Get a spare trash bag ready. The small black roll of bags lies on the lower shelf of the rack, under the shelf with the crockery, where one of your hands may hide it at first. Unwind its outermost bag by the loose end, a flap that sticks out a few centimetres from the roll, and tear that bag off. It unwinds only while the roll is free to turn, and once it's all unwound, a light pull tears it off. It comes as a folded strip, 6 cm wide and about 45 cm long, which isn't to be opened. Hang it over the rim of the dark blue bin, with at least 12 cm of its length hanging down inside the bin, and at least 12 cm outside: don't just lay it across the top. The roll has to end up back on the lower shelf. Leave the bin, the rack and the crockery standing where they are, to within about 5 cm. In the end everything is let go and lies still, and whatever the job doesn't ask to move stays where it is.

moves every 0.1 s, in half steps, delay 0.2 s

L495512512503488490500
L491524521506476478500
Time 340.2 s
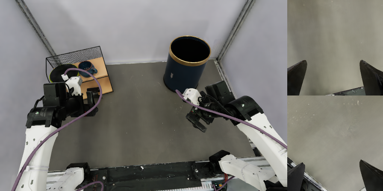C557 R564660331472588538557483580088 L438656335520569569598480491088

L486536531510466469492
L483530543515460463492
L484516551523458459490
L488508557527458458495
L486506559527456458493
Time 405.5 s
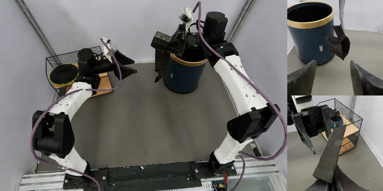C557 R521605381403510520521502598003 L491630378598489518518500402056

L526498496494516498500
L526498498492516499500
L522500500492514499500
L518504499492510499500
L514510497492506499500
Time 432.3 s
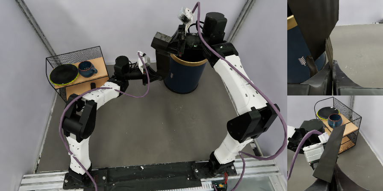C557 R521606382403511521522502598003 L521651379600493503503505400003

R518496495497498514498 L504520498497500486498
R521496489493498514498 L506522500499500484498
R523488486495498514498 L506516500501500482498
R525484482497500516498 L506514498501500480498
R523484480497500514498 L504514496501500482498
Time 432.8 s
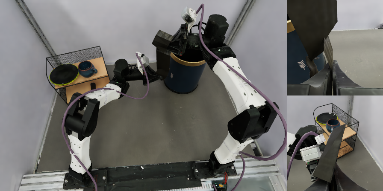C557 R523606385402503521521503598003 L522651380599485502503505400003

R523484482497500516498 L506516494501500482498
R523482484497500516498 L506516494499500482498
R525484484497500518498 L506520494499500482498
R523484484495502514498 L506522494497498484498
R517484483495502510498 L502526494497498490498
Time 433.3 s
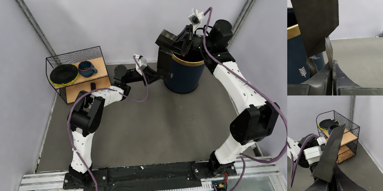C557 R526606384402495520520505598003 L524651380597475502504507400003

R511482483498502506498 L500530494496498494498
R509484483498502504498 L500536494
R509490487496504504498 L500548496494500500498
R509494489496504504498 L502556498492500501498
R509492491496506502498 L502558496490502503498
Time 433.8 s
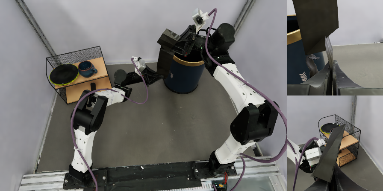C557 R527605384402492518518506598003 L524651380595469502505509401003

R506490494 L502562496490502505498
R504490500 L502566496488502505498
R502494502 L502572496485502507498
R502496506 L504580496483502509498
R500496506 L504586496481504511498
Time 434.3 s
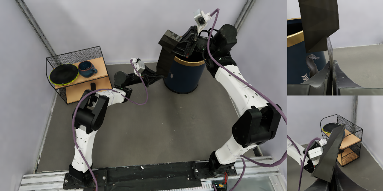C557 R528605381402492519518508598003 L524650380594466502506513401003

R500494504 L504590496481504511498
R500494502 L504588496481504513498
R500492500 L504586496479504513498
R500500500500500500498 L500500500500500500498
hold
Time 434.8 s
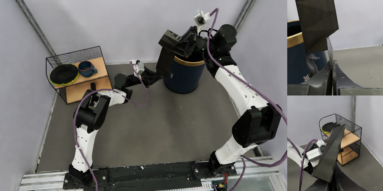C557 R528605382403492521520510597003 L524651380593464502508515401003

L500504500
L500508498
R498504500 L500510498
R498506500 L500510498
R498506500 L500510498
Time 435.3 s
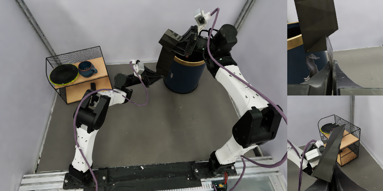C557 R529605382403492522521510597003 L524650380593463502508516402003

R486508499501498488498 L498512498493502514498
R474512496501496480498 L498512498491502521498
R470510496502496476498 L496510496488502525498
R468508496504496476498 L495506492492502526498
R472520504500498478498 L495518492490504525498
R471534508496498478498 L494532496488504525498
R471542512494496478498 L494540498486504525498
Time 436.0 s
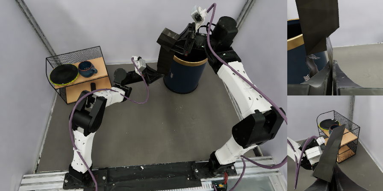C557 R526601381402499522522503598003 L524648380595470503507513401003

R469540510493494479498 L494536498488502525498
R476530504497494486498 L490530497486502531498
R480522499499492492498 L488522495485504537498
R484514497498490496498 L488518495488504531514
R484508495500490498498 L488512497494504522507
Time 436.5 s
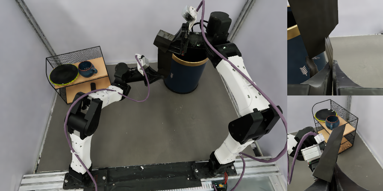C557 R524605382404510525525503597003 L524651379598483504505507400003

R484506495498488498498 L488510497497502512506
R484520497494490498498 L490492501506500504500
R486528499490490497498 L492474505514500499500
R490536503486492497498 L492466505518498497500
R494534504486494497498 L493464508518498495500
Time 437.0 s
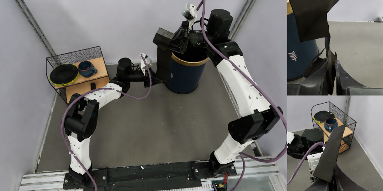C557 R523601382403509524524497597003 L523657378600497502502496400010

R498524502490498497498 L494462506516498495500
R500508498 L494462506512498495500
R502500496 L496466504510500495500
R500498496 L498474502508500495500
R500496496 L500488500
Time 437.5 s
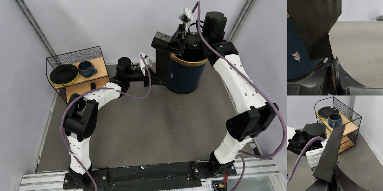C557 R522606382403512521521502598003 L522655379600497502502501400010

R502496496
R500496496 L500508498
R500498498 L500510498
R502498498 L500512498494500502500
L500512498494500502500
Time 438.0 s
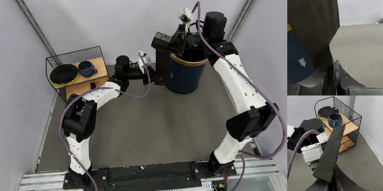C557 R522606382403512521521503598003 L522651379600494502502507400010

R502496498 L500512498494500502500
R502494498 L500512498494500502500
R502492498 L500512498494500502500
R502492498 L500512500
R502492498 L500512500
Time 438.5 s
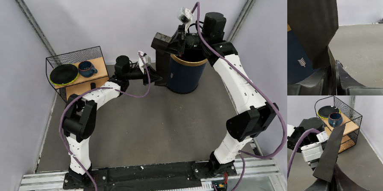C557 R522607382403512521521503598003 L522651379600494502502506400010

R500494498 L500510500
L500510500
L500510500
L500510500
L500508500
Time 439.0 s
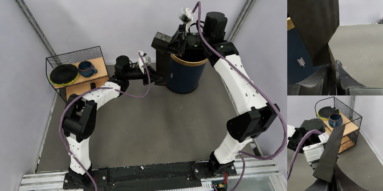C557 R522606382403512521521502598003 L522651379600494502502505400010

L502506500
L502504500
L500504502
hold
hold
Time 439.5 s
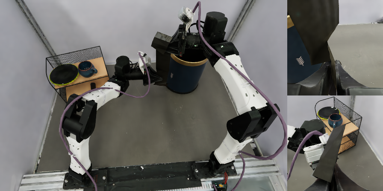C557 R522606382403512521521502598003 L522652379600494502502504400010

L502508500
L504514500
L504520502
L506524502
L508524503
L508528505
L508524505
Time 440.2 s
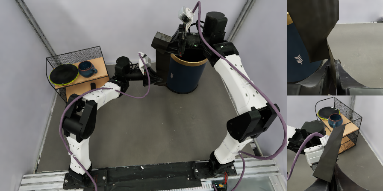C557 R522606382403512521521502598003 L522653378600495502502503400010

L510524505
L510524503
L510526503
L510530503
L512530503
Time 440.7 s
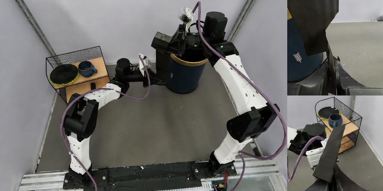C557 R522606382403512521521502598003 L522656378600495502502502400010

L512528503
L512522503
L510522501
L510522501502500500500
L510526499
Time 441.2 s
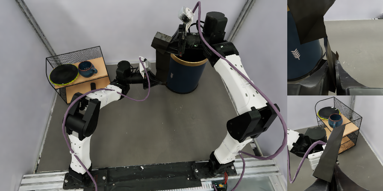C557 R522606382403512521521502598003 L522660379600495502502502400010

L510528501
L510532501
L512532501502500500500
L512526501
L512524501
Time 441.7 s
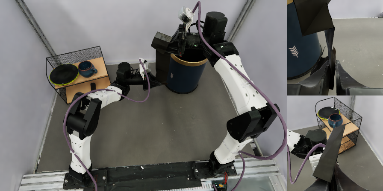C557 R522606382403512521521502598003 L522663378600496502502501400010

L510522501
L510526501504500500500
L510530499
L510530501
L512532501502500500500
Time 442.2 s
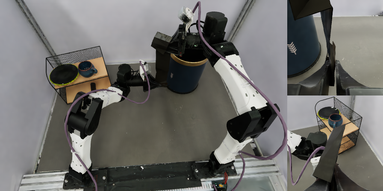C557 R522606382403512521521502598003 L522666378600496502502500400010

L512524501
L510524501
L510524499
L510526499
L510530501504500500500
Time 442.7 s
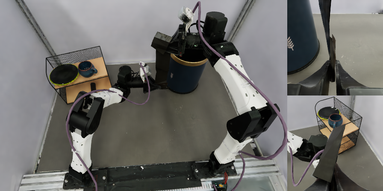C557 R522606382403512521521502598003 L522669378600497502502499400010

L510530501
L512530501
L510524501
L510524501504500500500
L510524501
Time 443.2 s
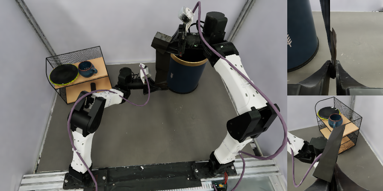C557 R522606382403512521521502598003 L522673378600497502502497400010

L510526501
L510530501
L510532499504500500500
L510530501
L510522501
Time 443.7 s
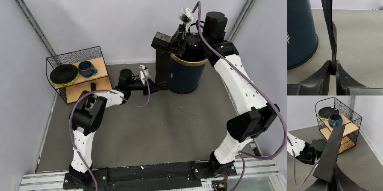C557 R522606382403512521521502598003 L522676378600498502502496400010

L510522501506500500500
L510524501
L510528501
L510532501504498500500
L510532499
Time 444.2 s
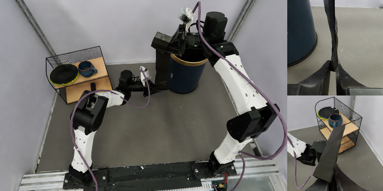C557 R522606382403512521521502598003 L522679378600499502502495400010

L510530499
L510522501506500500500
L510522501506500500500
L510522501506500500500
L510526501506500500500
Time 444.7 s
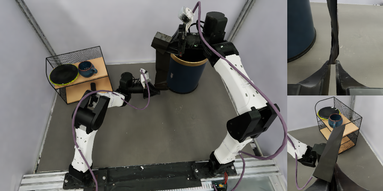C557 R522606382403512521521502598003 L522683378600499502502494400010

L510528501506500500500
L510530501506500500500
L510530501506500500500
L510524501508500501500
L510518501508498501500
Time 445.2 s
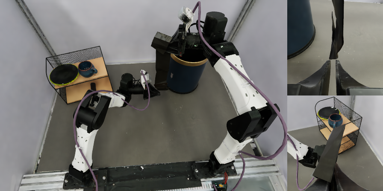C557 R522606382403512521521502598003 L522686378600500502502492400010

L510512501508498499500
L510510501508500499500
L510508501508500499500
L510508501508500499500
L508508501506500500500
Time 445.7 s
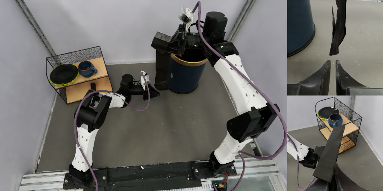C557 R522606382403512521521502598003 L522687378600500503503492400010

L506504502
L504500500
hold
hold
hold
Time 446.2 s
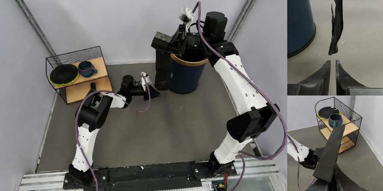C557 R522606382403512521521502598003 L523689378600500503503495400010

R507510521500512500498 L472490498500488500506
R513518539498526498498 L444484494500478502506
R517524547498532498498 L431478489500474502505
R522530556496540498498 L418438494506468500505
R526526560498544498498 L413402506514464497505
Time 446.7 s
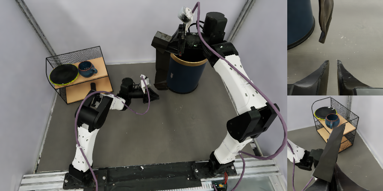C557 R522608385405513527527502596003 L518695374600505508508489401015

R526514552500542498498 L423404507516466497500
R528508554502542498498 L432404499512466497500
R528508554504544500498 L436410494508466499500
R527508550504542500498 L441422490504468498500
R526514552502544500498 L437414488502466500500
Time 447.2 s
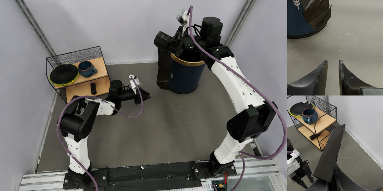C557 R525613393412516545546503588003 L507683373597504525525494403020

R526510554502544500498 L435414489500464500500
R526508552504542500498 L435428485496466502500
R532514556502544500498 L433428483496464500500
R538522561500546498498 L431432481494464502500
R540524559498542498498 L435446481490466501500
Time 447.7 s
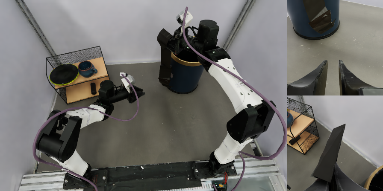C557 R529617402427518566567501574003 L497666369590502543543499410020

R552532566494544496498 L451466489490474501500
R563540573490544495498 L466488496490482501500
R563540569490538495498 L478512500488490501500
R572536563480536499498 L482516499488492501500
R584530558472538502498 L484508499492494499500
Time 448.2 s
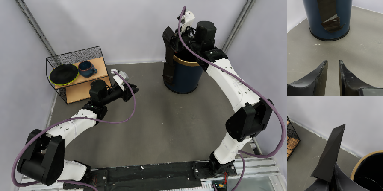C557 R534620409442521579581500559003 L491657366584502554554500416020

R589528550463538507498 L486506499494496498500
R587540542455536511498 L488502497
R576558531451532515498 L492494497
R565564523451528515498 L498490496
R553566516455524513498 L500486496
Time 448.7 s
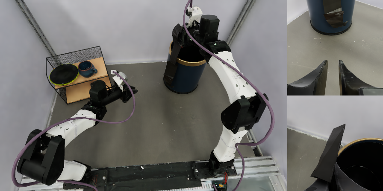C557 R548623418459534585591511540003 L489661367582506556557496418020

R536550508465518508498 L500490498
R530540506473516508498 L500494500
R528534506478514506498
R530530508479514507498
R533526512482514505498
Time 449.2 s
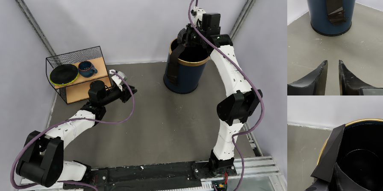C557 R553630419464548580593523528003 L489659366582505557557496418020

R531530512482512505498
R531530510482512505498
R530530508484512505498
R526524508486510505498
R520520505490508503498
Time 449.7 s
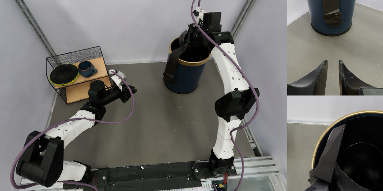C557 R555632421467553578594527522003 L489659366582505557557496418020

R516512507494506502498
R514512507496506502498
R514510507496506500498
R513508509
R513508509
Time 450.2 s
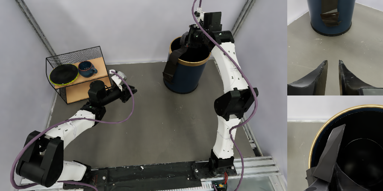C557 R557634420468556576594529519003 L489659366582505557557496418020

R512508507
R508506503
hold
hold
hold
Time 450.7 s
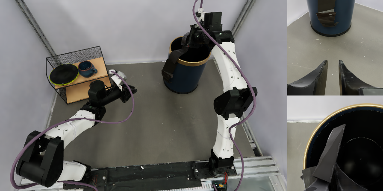C557 R558635421470557576594529516003 L489659366583504556556496418020

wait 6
R506520506494504504498
R515542513486508505498
R521564519477514508498
R527580522471518508498
R527588516468516506498
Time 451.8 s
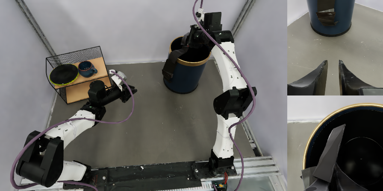C557 R559636422470558576594530514003 L489659366583504556556496418020

R522586508470514504498
R514558499478510502498
R509550493480508503498
R506544494482506501498
R504546496484506501498
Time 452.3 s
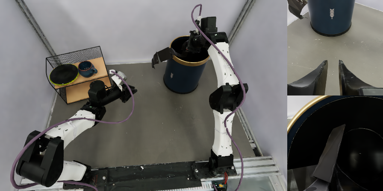C557 R562649426474568568594534502003 L489659366583504556556496418020

R504542496486504499498
R505544492486504499498
R503542492486504499498
R503548492484504499498
R500548494484504499498
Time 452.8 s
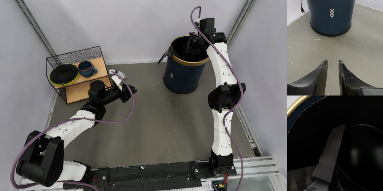C557 R562653426475571566594535498003 L489659366583504556556496418020

R500552494484502499498
R500550494484502499498
R498536494488502499498
R498524494490502499498
R498516494494502500498
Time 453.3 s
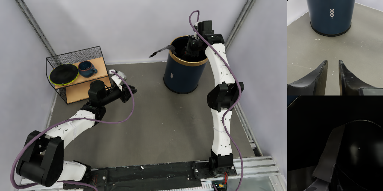C557 R562658426476575562594534495003 L489659366583504556556496418020

R498512494
R498512494
R498510494
R498500496
R498500496
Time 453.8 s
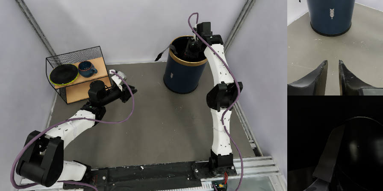C557 R562661426477577560594534493003 L489659366583504556556496418020

R498494498
R500488498
R500484500
R500484500
R500484500
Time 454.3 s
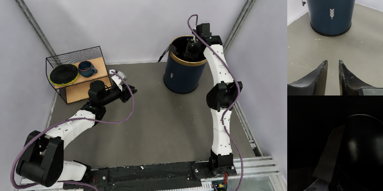C557 R562663425477578558594533492003 L489659366583504556556496418020

R500484498
R500484498
R500486498
R500494500
hold
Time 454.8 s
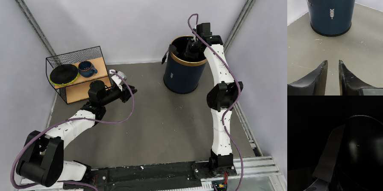C557 R562661425477577559594534492003 L489659366583504556556496418020

R500506502
R500506502
R500506502
R500504502
R500504502
R498504502
R500504502
R498504502
R500506500
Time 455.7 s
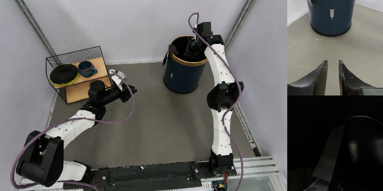C557 R562660425477577560594534492003 L489659366583504556556496418020

R500508500
R500512500
R500510500
R496472498508496501498
R494432496520494501498
R486396495532490500498
R480362493544488497498
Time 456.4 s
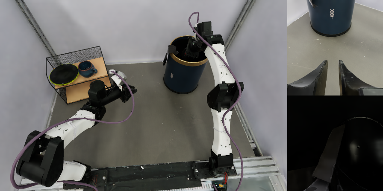C557 R562659426477576561594534493003 L489659366583504556556496418020

R473336490555484492498
R461330489561480486498
R453340491562478480498
R450356495560480478498
R448370496556486474498
